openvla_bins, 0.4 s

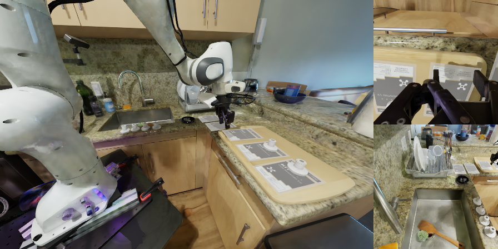R 192 0 568, 22 84 49, -24 -44 87, 51. Camera 534, -2 -89 -46

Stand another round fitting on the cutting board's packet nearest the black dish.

85 121 145 128 128 128 154
